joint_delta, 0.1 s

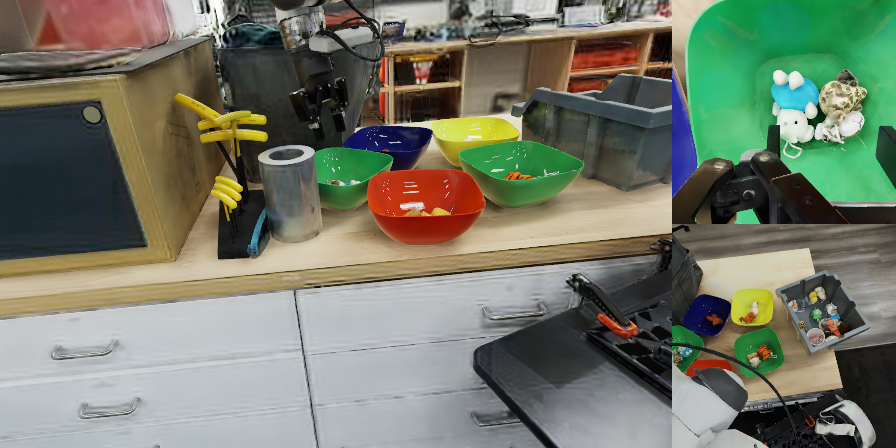R joints 19 54 4 -56 -5 98 -3, 674 257 154, -19 -12 -97, -43 90 -2, 60. Camera -100 578 397, 81 -33 -48, -41 -91 -8

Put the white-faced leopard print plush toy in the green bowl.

R500494503495505496498501
